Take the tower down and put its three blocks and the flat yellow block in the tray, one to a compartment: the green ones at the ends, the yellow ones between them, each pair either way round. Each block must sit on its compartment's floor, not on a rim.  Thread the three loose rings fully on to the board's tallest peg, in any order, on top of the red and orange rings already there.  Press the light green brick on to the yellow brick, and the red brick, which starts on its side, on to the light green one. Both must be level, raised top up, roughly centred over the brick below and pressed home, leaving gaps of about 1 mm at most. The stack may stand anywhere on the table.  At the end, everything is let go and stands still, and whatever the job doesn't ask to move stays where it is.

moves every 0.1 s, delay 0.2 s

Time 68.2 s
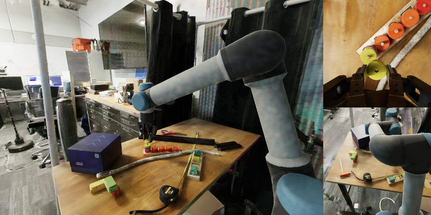C513 R478592439500600500578501438033

R500508498
R501505495
R501502495
hold
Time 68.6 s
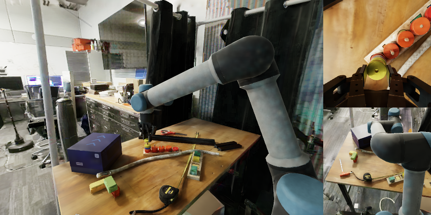C513 R478595441500600500578501438033

R499497500
R500497501
R500498501
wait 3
R500500500
R500501500
R500502500
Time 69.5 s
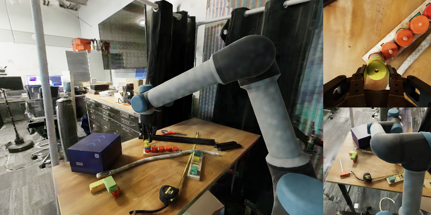C513 R478595441499600501578501438033

R500503500
R500504500
R500504500
R501505500
R501506499
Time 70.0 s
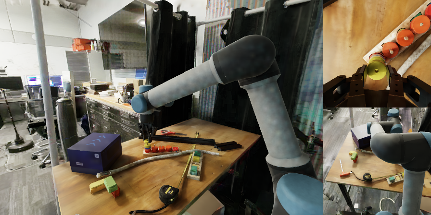C513 R477595441499600501578502438033

R501506499
R501506500
R501506500
R501506500
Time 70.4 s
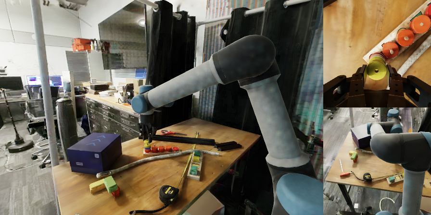C513 R478595441499600501578502438033

R501506499
R501506499
R501505500
R500503500
R500503500
R500502500
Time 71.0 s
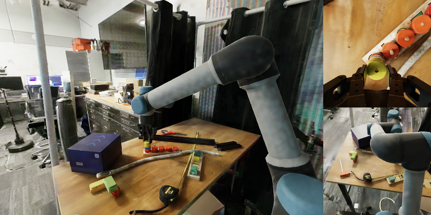C513 R478597441499600501578501438033

R500502500
R500502500
R500503500
R500503500
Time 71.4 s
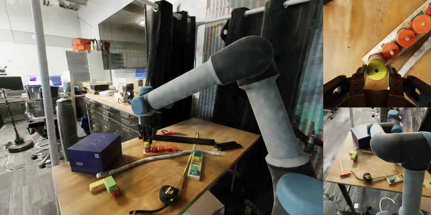C513 R478597441499600501578501438033

R500503500
R500502500
hold
hold
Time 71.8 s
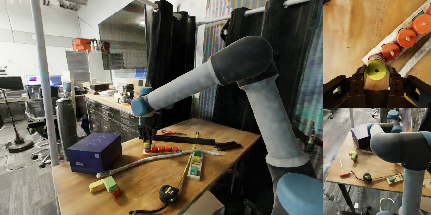C513 R478598441499600501578501438033

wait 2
R500497500500500500514
R500493500500500500514
R498485494500500500514
R495477489500500500510
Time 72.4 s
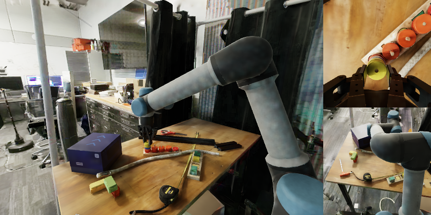C513 R478598441500600500578500438037

R486479467500502500500
R478485450500504501500
R470492428500507501531
R467493421500509501531
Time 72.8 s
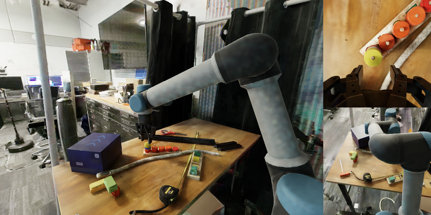C513 R474593430501600500577499436047

R467494418500511501530
R469494423500511501517
R471496426500510501505
R471496426500510500500
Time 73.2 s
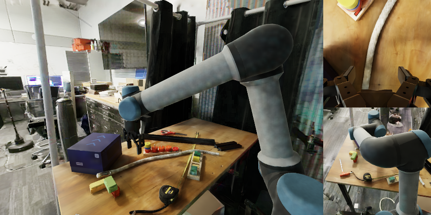C513 R462593402500600500568499427078

R472497430500509501500
R474497434500508501500
R480497450500504501500
R486496463
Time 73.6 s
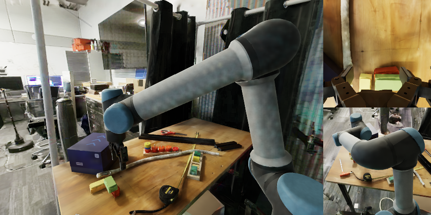C513 R451593377500600500559500420078

R494496486
R498496499500499501500
R500497505
R499497502
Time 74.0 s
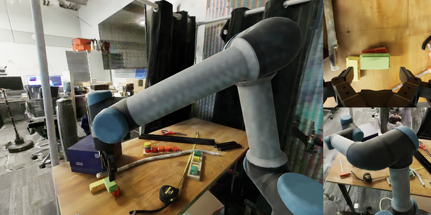C513 R448593369501600500558499419078

R499497500
R500497500
R500497500
R500497500
R499498500
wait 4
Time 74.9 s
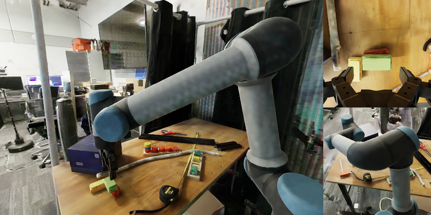C513 R448593369500600500559500419078

R500511500
R501524499
R501529499
R501525500
R501518500
R502514500
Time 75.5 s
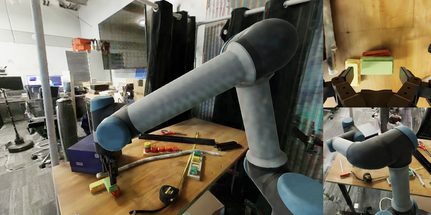C513 R448599369499600500559501419078

R502513499
R502514499
R502512499
R502508500
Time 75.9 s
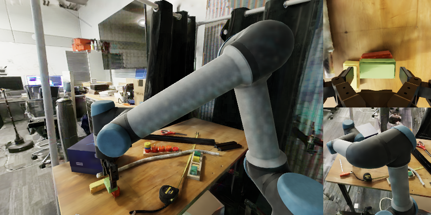C513 R448603369499600500559501419078

R502506500
R502506499
R501506499
R501505499
R501503500
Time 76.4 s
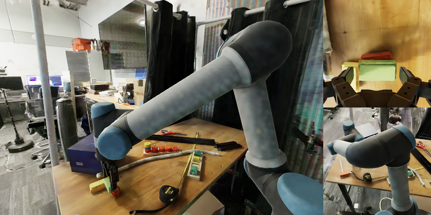C513 R448604369499600500559500419078

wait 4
R500502499
R500503499
R500502499
hold
